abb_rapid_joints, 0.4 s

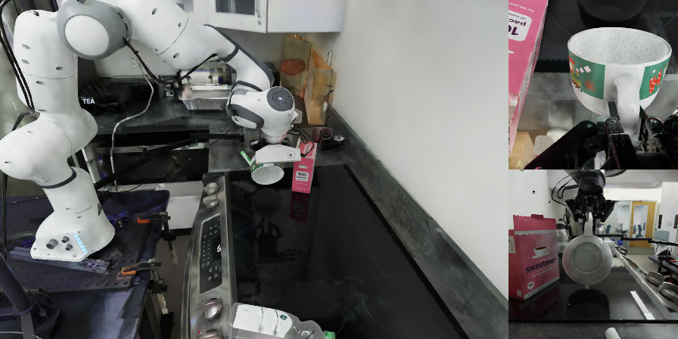R joints -20 20 31 -120 42 137 -113, 572 214 153, 1 61 -79, -100 0 -1, 19. Camera 431 -717 686, 8 84 -54, 100 -10 0
MoveAbsJ [-19.9,20.2,31.4,-120.2,41.8,137.0,-113.4], vmax, fine, tool0;
g_MoveTo 19.2;

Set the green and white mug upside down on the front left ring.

MoveAbsJ [-30.7,28.9,31.6,-117.6,50.0,127.2,-130.9], vmax, fine, tool0;
g_MoveTo 0.0;
